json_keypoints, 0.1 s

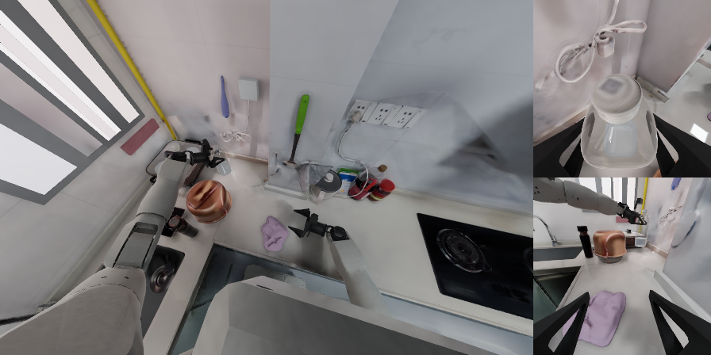R 404 3 356, 15 99 -9, 99 -15 -1, 89. L 641 486 441, 68 -60 -42, -66 -75 1, 79. Base. Head 14 57. Camera 143 75 1102, 53 14 -84, 25 -97 0
{"right": {"points": [386.7, -115.6, 367.1, 350.5, 10.6, 356.8, 458.0, -5.4, 355.7]}, "left": {"points": [559.5, 558.1, 490.8, 608.1, 448.5, 441.1, 673.5, 522.6, 440.0]}, "base": [0.0, 0.0, 0.000], "head": [0.247, 0.999]}

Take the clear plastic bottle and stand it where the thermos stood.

{"right": {"points": [386.9, -115.7, 367.2, 349.8, 10.6, 356.8, 458.6, -5.5, 355.7]}, "left": {"points": [578.7, 597.8, 476.8, 652.4, 512.8, 425.6, 685.4, 561.9, 426.0]}, "base": [0.0, 0.0, -0.001], "head": [0.246, 0.998]}
